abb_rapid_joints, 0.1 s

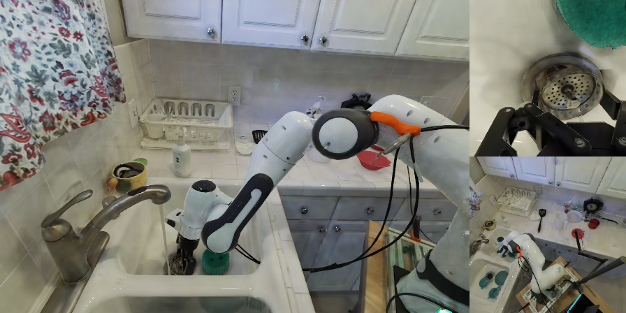R joints -7 68 19 -89 -23 163 -30, 674 174 -184, 15 21 -97, -79 61 1, 81. Camera 312 532 569, 39 -76 -51, -87 -49 6
MoveAbsJ [-7.0,68.2,19.3,-88.7,-22.8,163.5,-29.6], vmax, fine, tool0;
g_MoveTo 81.1;

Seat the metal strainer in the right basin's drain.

MoveAbsJ [-7.2,70.6,19.8,-85.6,-22.7,163.9,-30.7], vmax, fine, tool0;
g_MoveTo 62.2;
